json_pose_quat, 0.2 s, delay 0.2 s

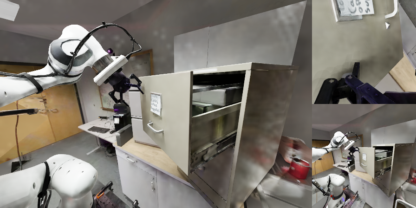R 272 -146 636, 47 -36 -81, -61 53 -59, 87. Camera -86 -498 730, 81 54 -23, 54 -84 -5
{"arm": {"position": [0.272, -0.146, 0.636], "rotation": [0.144, -0.400, 0.862, -0.275], "gripper": 0.087}}

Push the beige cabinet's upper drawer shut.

{"arm": {"position": [0.411, -0.214, 0.632], "rotation": [0.168, -0.376, 0.830, -0.375], "gripper": 0.088}}
